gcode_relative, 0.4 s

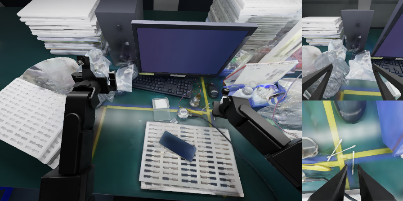R 471 -312 19, 18 -3 -98, -22 -97 -1, 26. L 556 223 238, 94 -3 -33, -3 -100 0, 99. Base. Camera 219 24 606, 50 0 -87, -1 -100 -1

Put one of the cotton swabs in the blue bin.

T1 G91 G1 X-0.5 Y-0.8 Z-8.9 A0.0 B0.2 C-0.4 S26.5
